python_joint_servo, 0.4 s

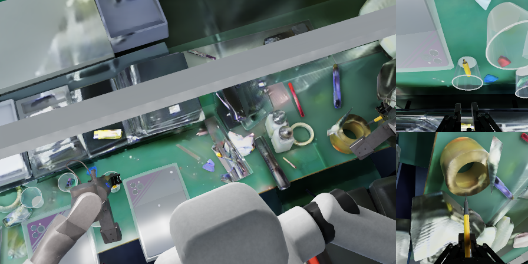R joints -73 42 79 -117 -38 -29 66, 184 -640 176, 33 -37 -87, 94 22 26, 8. L joints -42 52 59 -119 66 -42 -62, 417 134 99, 47 -19 -86, 26 96 -7, 17. Camera -58 94 1329, 36 -19 -92, -47 -88 0
right.servo_j([-1.279, 0.726, 1.373, -2.039, -0.663, -0.502, 1.146])
right.gripper.move(0.008)
left.servo_j([-0.729, 0.916, 1.023, -2.076, 1.155, -0.729, -1.082])
left.gripper.move(0.017)

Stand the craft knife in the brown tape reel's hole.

right.servo_j([-1.224, 0.720, 1.161, -2.056, -0.818, -0.394, 1.055])
right.gripper.move(0.000)
left.gripper.move(0.016)
